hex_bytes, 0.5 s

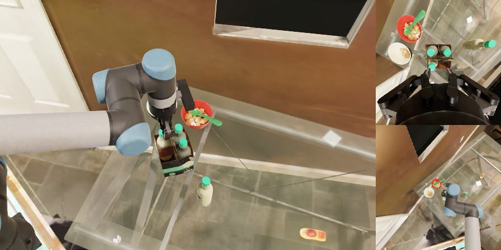R -74 865 542, -2 100 0, 29 1 -96, 44. Camera 1083, 0 84 54, 100 0 0

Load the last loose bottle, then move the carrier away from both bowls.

983E168668008008007AD
